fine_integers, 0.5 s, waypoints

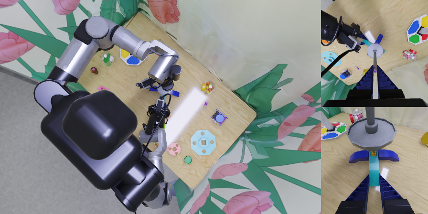R 301 -37 22, 65 39 -65, 51 -86 -1, 28. L 362 -1 230, 0 1 -100, 45 89 1, 12. Camera 157 -153 1235, 9 8 -99, 68 -73 0
30125,-3652,2212,-25745,-6968,-11788,2789,36190,-112,23026,7310,30534,93,1201

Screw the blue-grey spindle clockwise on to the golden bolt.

30125,-3652,2212,-25745,-6962,-11779,0,36074,-146,21875,7384,30535,42,0
